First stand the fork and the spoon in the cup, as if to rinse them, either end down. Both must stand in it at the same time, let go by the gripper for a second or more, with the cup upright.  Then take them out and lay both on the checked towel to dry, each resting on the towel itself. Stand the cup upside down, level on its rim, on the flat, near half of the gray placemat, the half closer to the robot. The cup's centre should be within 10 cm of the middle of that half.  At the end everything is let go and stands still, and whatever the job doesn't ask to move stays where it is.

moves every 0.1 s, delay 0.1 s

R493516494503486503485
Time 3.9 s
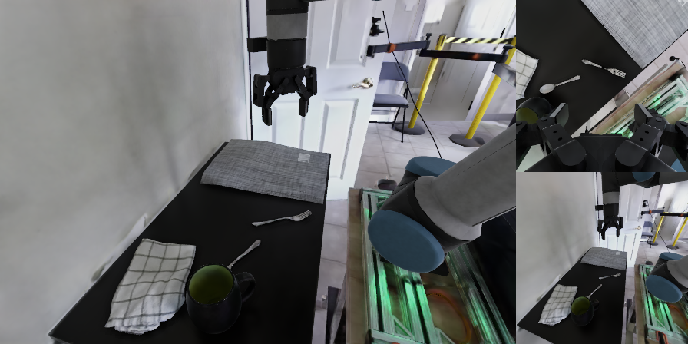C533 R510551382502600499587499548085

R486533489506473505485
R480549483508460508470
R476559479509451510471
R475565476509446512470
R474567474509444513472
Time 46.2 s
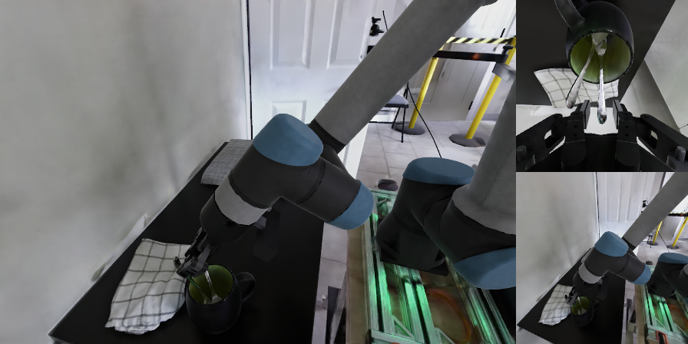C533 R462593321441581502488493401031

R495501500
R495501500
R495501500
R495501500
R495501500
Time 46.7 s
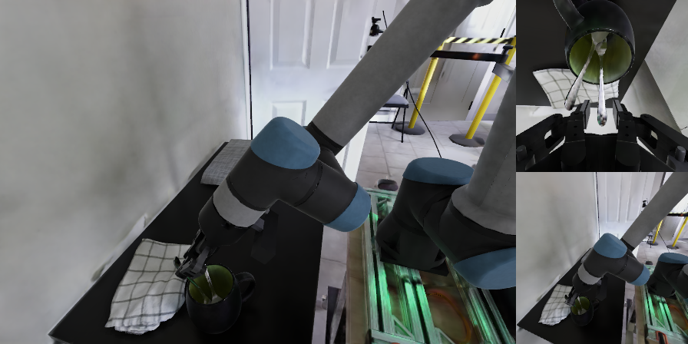C533 R461593321441581502488493401031

R495501500
R495501500
R495501500
R496500500
R496499500
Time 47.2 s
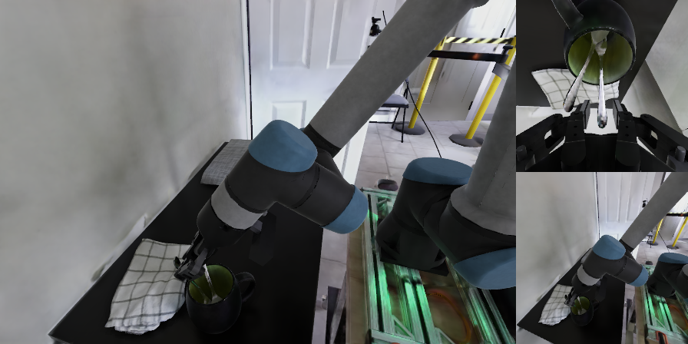C533 R460595321441581502488493401031

R497499500
R497498500
R498498499
R498498499
R498498500
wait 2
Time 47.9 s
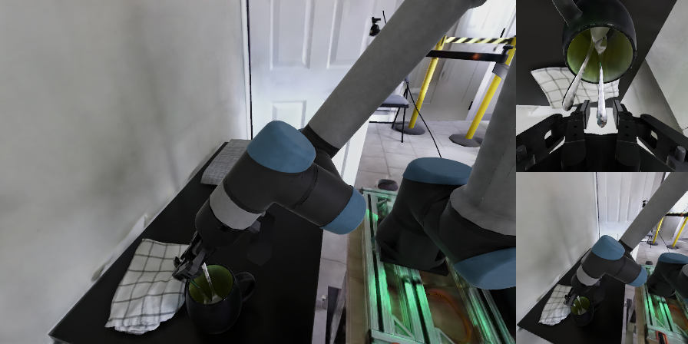C533 R459594321441581502488493401031

hold
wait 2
R501501500500500500469
R501501500500500500469
R501500500500500500469
R501501500500500500470
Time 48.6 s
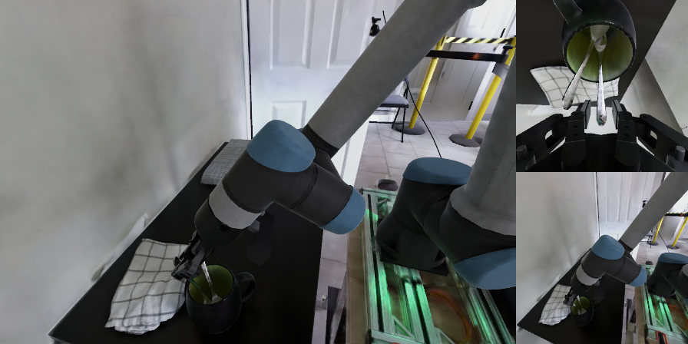C533 R459594321440580502488493401023

R501501500500500500485
R501501500500500500487
R501501500500500500487
R501501500500500500487
hold
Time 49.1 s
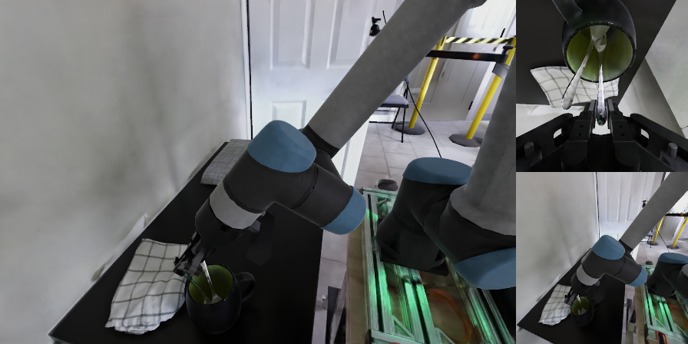C533 R459594321440580502488493401014

hold
hold
hold
R497481501
R493462503
R493439504
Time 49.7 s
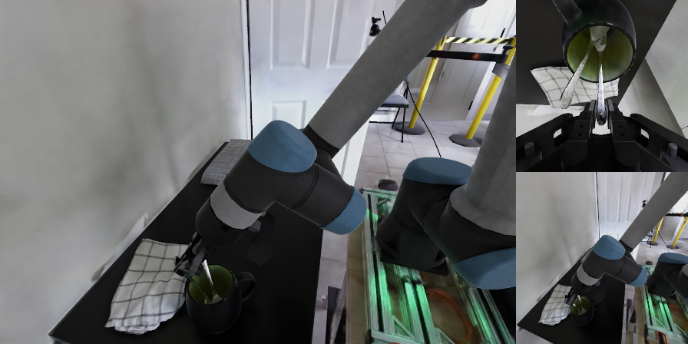C533 R459593321440580502488493401014

R494422505
R496414507499504498490
R497410508498507495490
R494432513493518486490
R490453517489527478490
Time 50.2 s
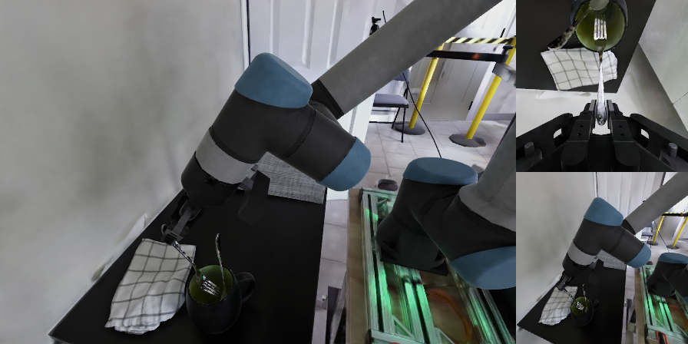C533 R457574322443582502486493401014

R487475521485536471490
R484490523482541466490
R481502524479544465490
R479510525476545465490
R476518527472545467490
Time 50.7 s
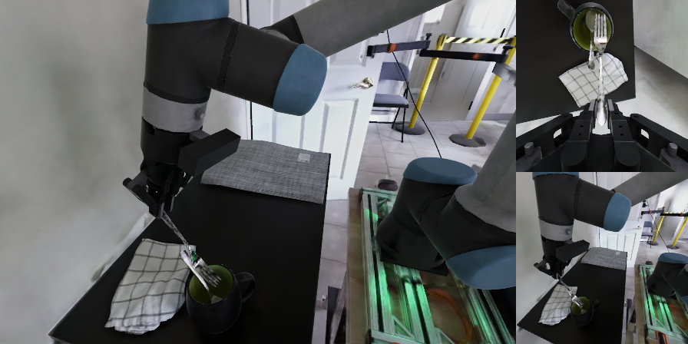C533 R453567328471596503450488414014

R474524528469546470490
R470533531466546473490
R466541534463546476490
R460554539463544481490
R456566543463542486490
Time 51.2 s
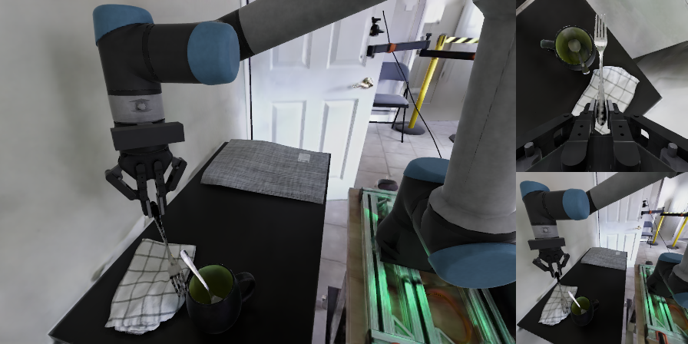C533 R445576337498598478413487452014

R454577545469535490490
R454585545475528494490
R461579540482520497490
R468571533487514498490
R478549523492509499490
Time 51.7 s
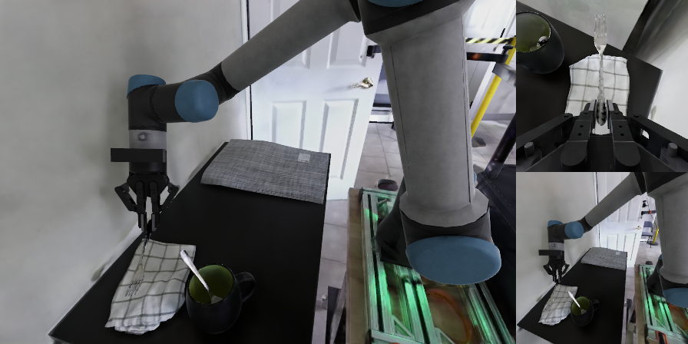C533 R433596348496587452402488486014

R486531515495506500490
R491516508498503500490
R495507505
R496502503
R497500502
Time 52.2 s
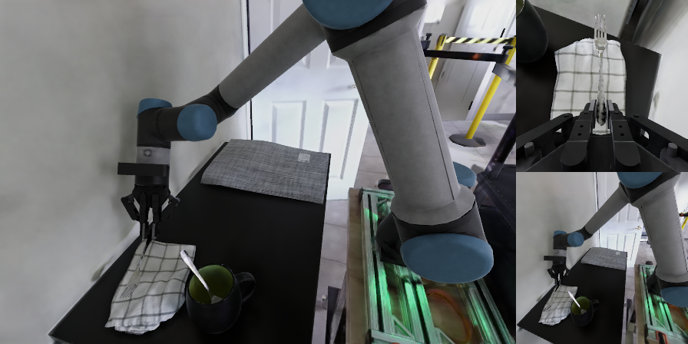C533 R429608353493584446401488494014

R498499501
R498499501
hold
hold
hold
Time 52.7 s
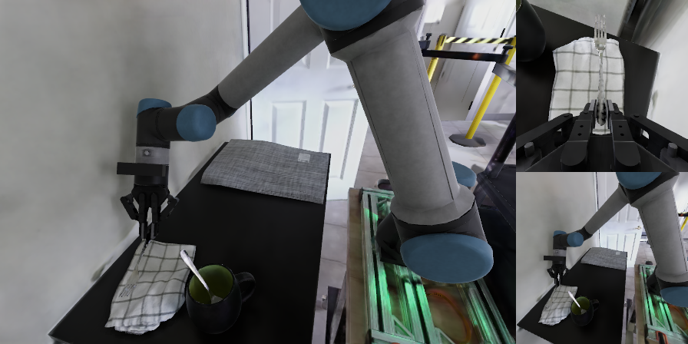C533 R428608354493584446401488495014

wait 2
R502504499
R502508498499501500490
R502511498
R503513498
R503513498
R503513498
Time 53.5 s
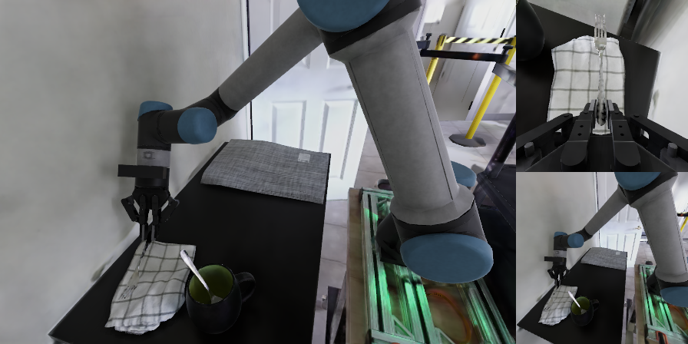C533 R428610354492584446401488495014

R503512498500501500490
R502509498
R502508498
R502508499
R502508499
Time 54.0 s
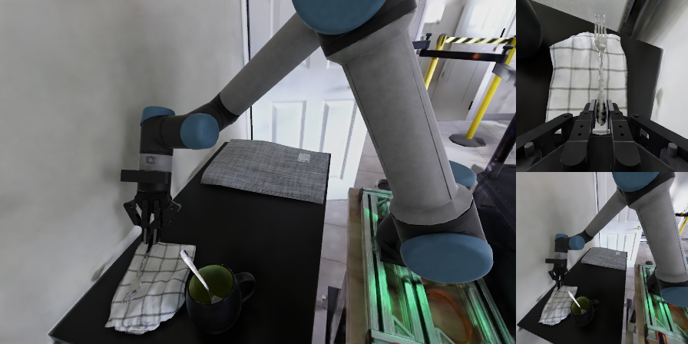C533 R428613353492584446401488496014

R502508499
R502508498
R502507498
R502507498500501499490
R502506499
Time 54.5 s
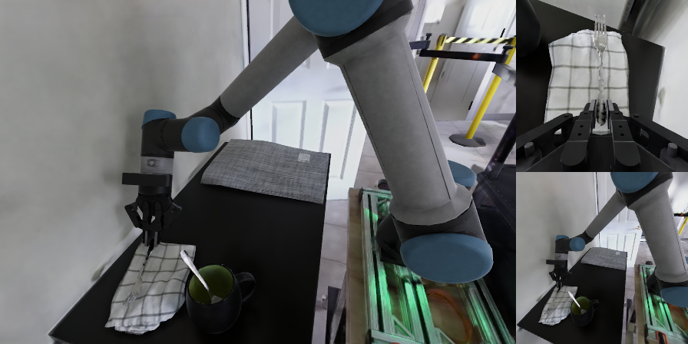C533 R428615353491584446401488496014

R502506499
R502506499
R501506498
R501506498
R501506498
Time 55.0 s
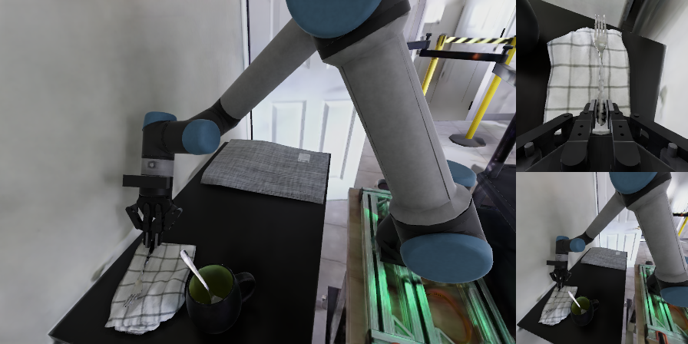C533 R428616353491584446401488497014

R502506498
R502506499
R502506499
R502505499
R502504499
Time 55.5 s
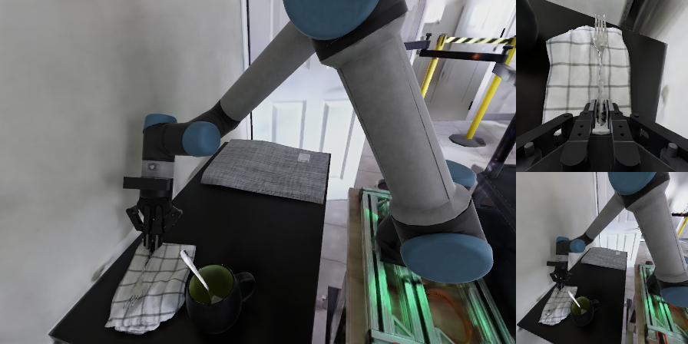C533 R428617353491584446401488497014

R502503499
R502503499
R501502499
R501502499
hold
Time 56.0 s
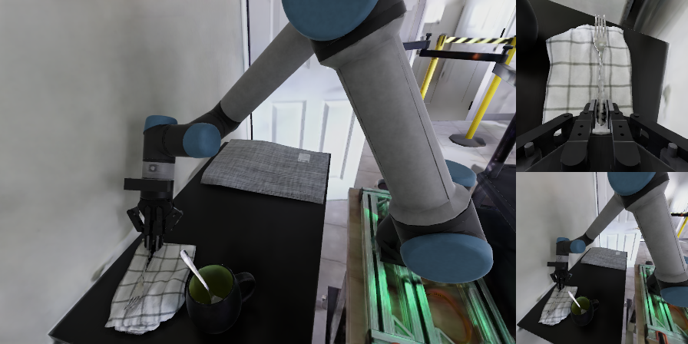C533 R429618353492584446401488497014

hold
R500500499500500500515
R500499499500500500515
R500499500500500500515
R500499500499500500515
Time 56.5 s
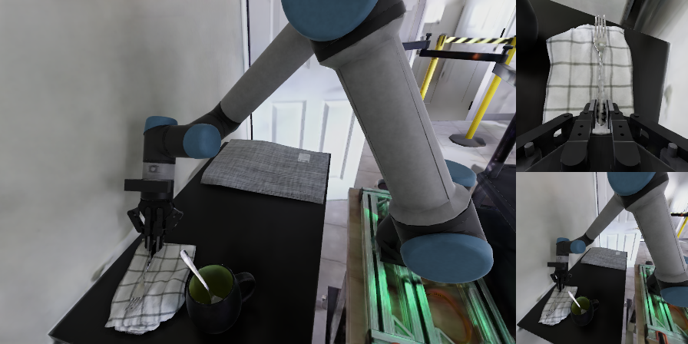C533 R429618353492584446401488497018

R500499500500500500505
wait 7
R501479503
R503458505502499500500
R515438496511495500500
R526424486519492500500
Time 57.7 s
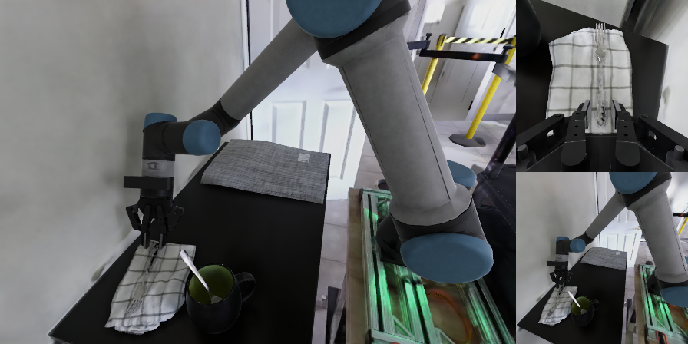C533 R429616353492584446401489497028

R540420472530487501500
R551420461538484501500
R561427451546481503500
R568433445551479505500
R572445441554477509500
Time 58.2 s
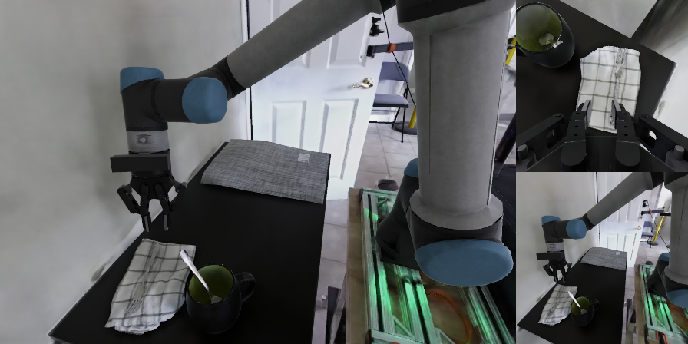C533 R441592345497597475402492480028

R574455439555476512500
R570477442553477515500
R566495446551477517500
R547512464538483514500
R529524480526488510500
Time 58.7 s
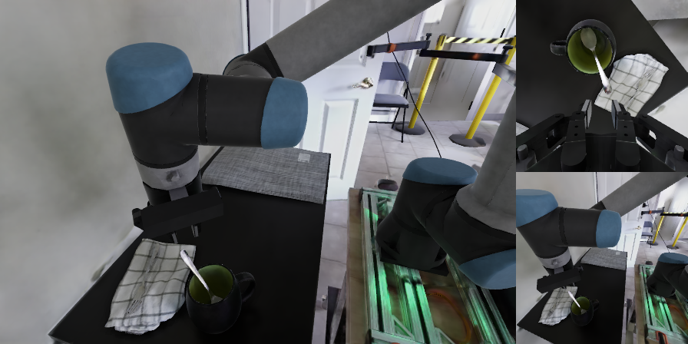C533 R461582329488596523410499457028

R516521491515493506500
R507517497507497503500
R504511499503499501500
R502507500
R501505500
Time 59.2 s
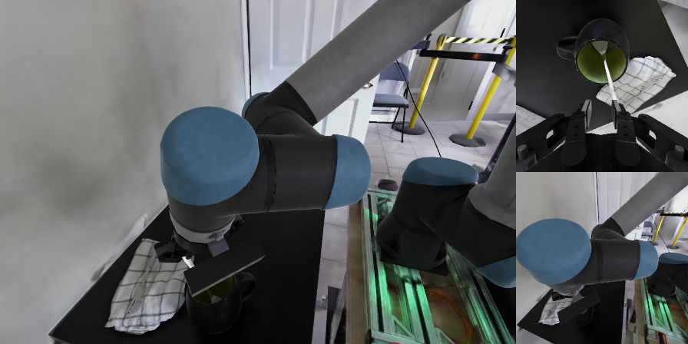C533 R468587324477588542415502448028

R501504500
R501503500
hold
hold
hold
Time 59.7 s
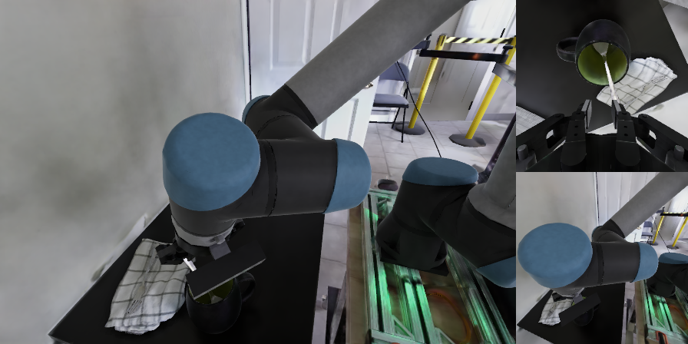C533 R468588324477588542415502448028

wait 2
R498501501498492502500
R497503502497484504500
R496505502495477506500
R495505503494473507500
R494505503493470508500
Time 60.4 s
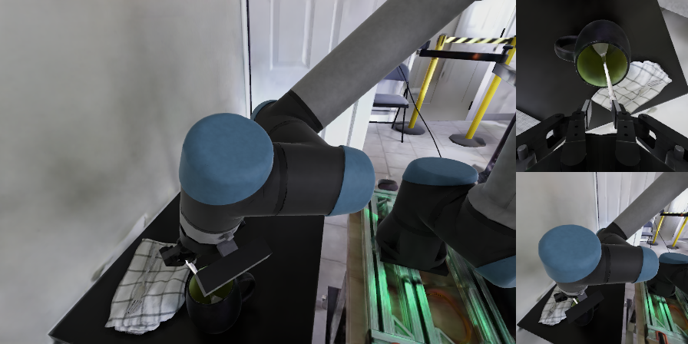C533 R468589324471588538420499440028

R494505503493469508500
R494505503493469509500
R495504503493469509500
R494504503494473508500
R494504502495477507500
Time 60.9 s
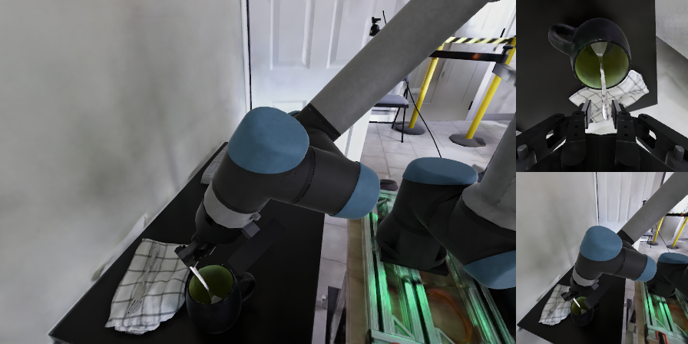C533 R466592325455587519443489418028

R494505502496481506500
R495505502497485505500
R495504502497488504500
R496505502498492502500
R496505501499495501500
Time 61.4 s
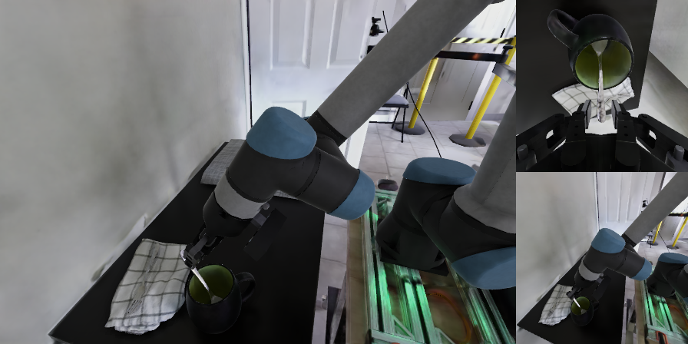C533 R464594325448585506461482410028

R496505501499497501500
R496504501
R497504501
R497504501
R497504501
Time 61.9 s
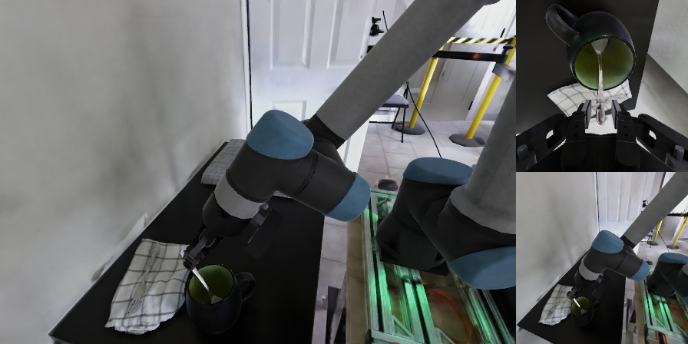C533 R464595325447585503464481409028

R497504501
R497503500
R497503500
R497503500
R497503500
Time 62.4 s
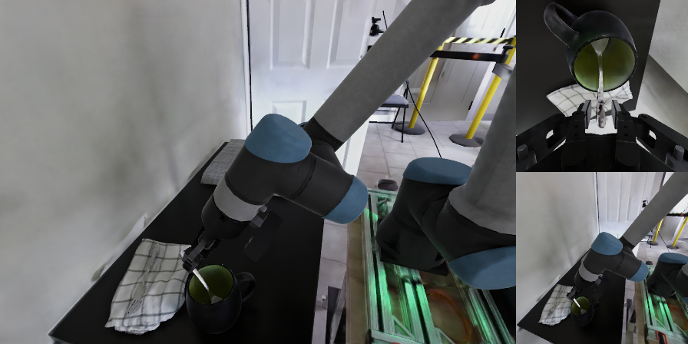C533 R463596325447585503464481409028

R496502501
R496502501
R496502501
R496501500
R497500500
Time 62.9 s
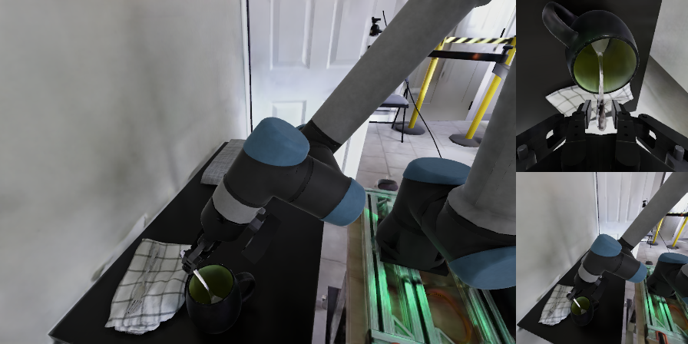C533 R463598325447585503464481409028

R497499500
R498499500
R498498500
R498499500
R498499500
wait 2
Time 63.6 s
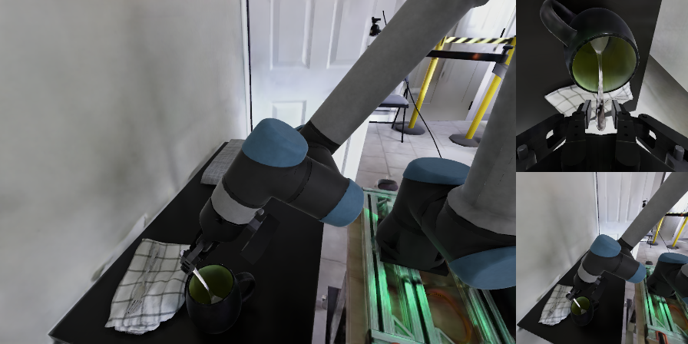C533 R462598325447585503464481409028

hold
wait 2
R501500501500500500472
R501500501500500500472
R501500500500500500472
R501500500500500500473
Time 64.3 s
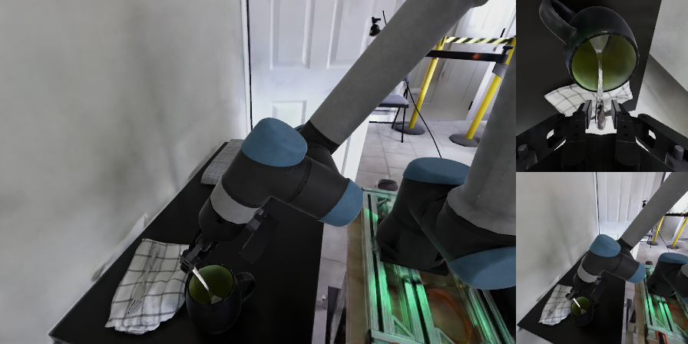C533 R462598325447585503464481409020

R501500500500500500488
R501500500500500500488
R501500500500500500488
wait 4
R500482500
R500463501
R498443503
R496429506
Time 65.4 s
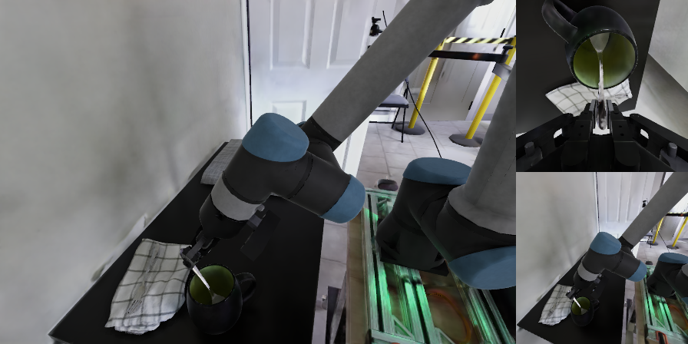C533 R462595326447585503464481409013

R492419510500501499490
R489414513499502498490
R487431516494511489490
R486450518490519481490
R486472519485528473490
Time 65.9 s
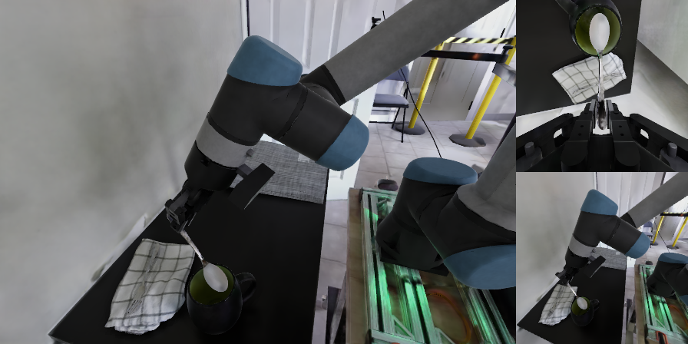C533 R460573328450587503461481410013

R486488519482533467490
R485501519479536465490
R484509519477538464490
R482518520473538465490
R480524522470539467490
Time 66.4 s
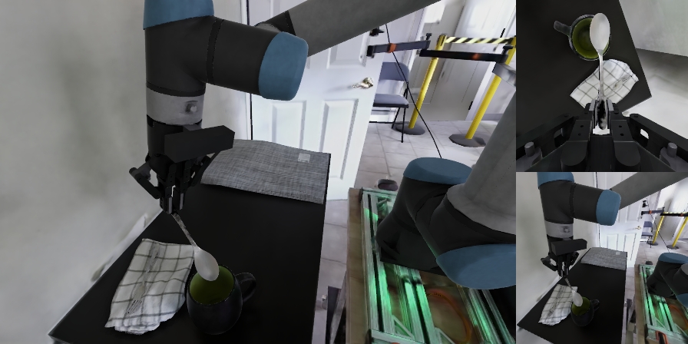C533 R456570334481598497429484432013

R477534524467539470490
R474542527465539472490
R470556530464538477490
R467567533464536480490
R466579535470530486490
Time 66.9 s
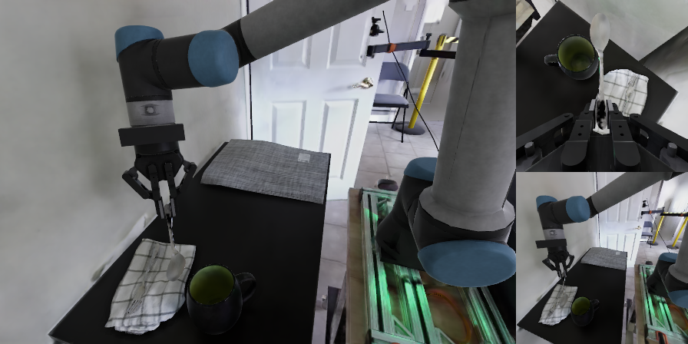C533 R449581341504594466405493469013

R466587535475524490490
R471581531482518494490
R475572526487513496490
R483552518492508497490
R490534511496505498490
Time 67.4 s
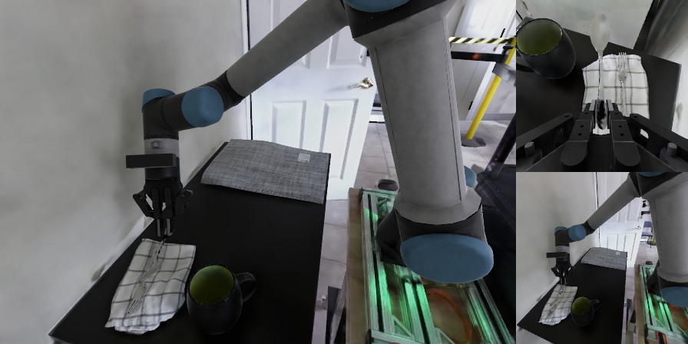C533 R440604350503582443400499494013

R494520506498502499490
R496510504
R497506502
R498503502
R498502501
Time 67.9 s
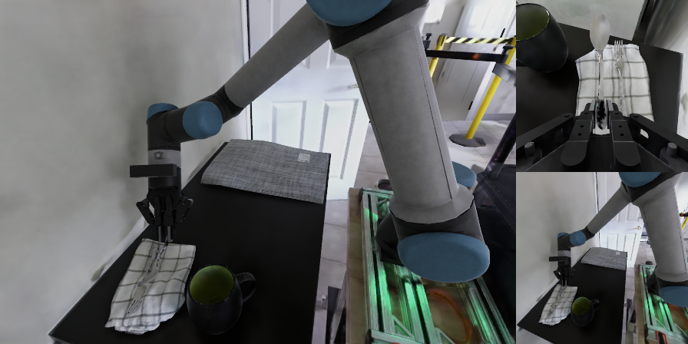C533 R438610352502580441400500497013

R498501501
hold
hold
hold
hold
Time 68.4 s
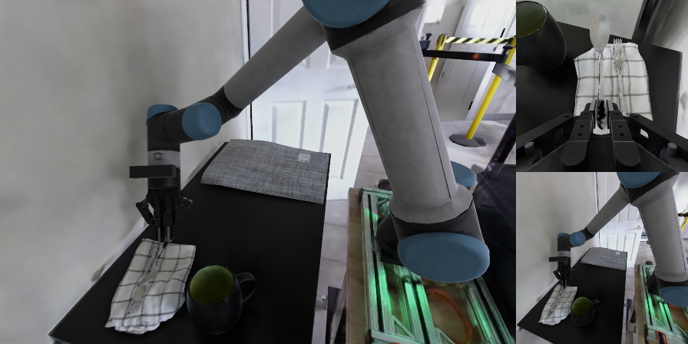C533 R438611353502580441400500497013

hold
R501503500
R501507500
R501510500
R501512500
R501513500
R501513500
R501512499
R501510499
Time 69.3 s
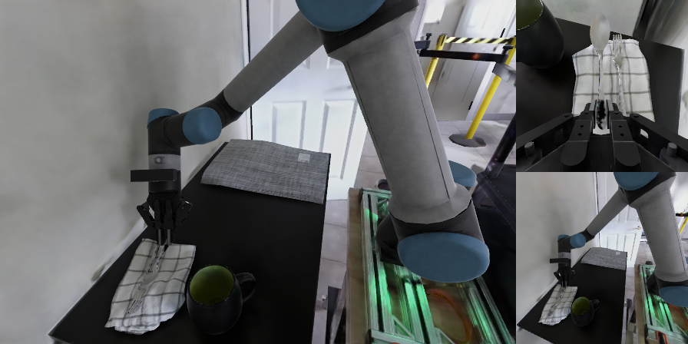C533 R437613353502581441400500497013

R502509499
R502509499
R502508499
R502508499
R502508499
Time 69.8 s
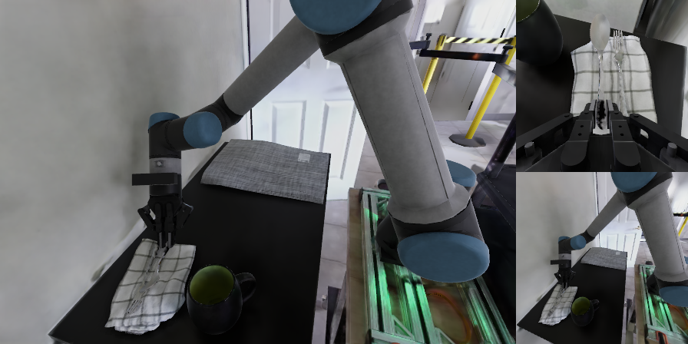C533 R437616353502581441400500497013

R502507499
R502507499
R502507499
R502506499
R502506499
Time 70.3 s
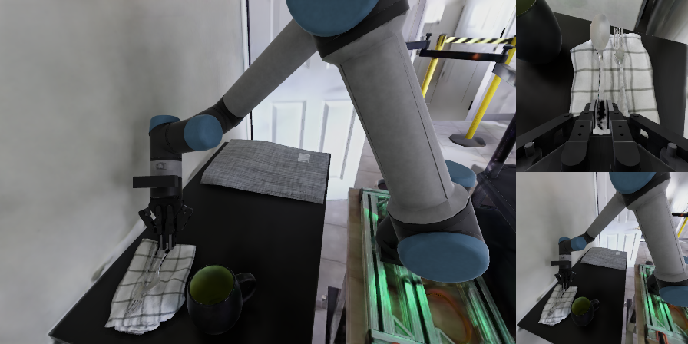C533 R437617353502581441400500497013

R502506499
R501506499
R501506499
R502506499
R502506499
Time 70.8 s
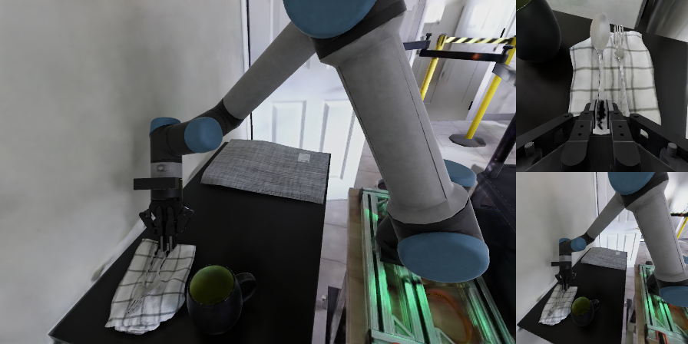C533 R437619353502581441400500497013

R502506499
R502505499
R502504499
R502503499
R502502499
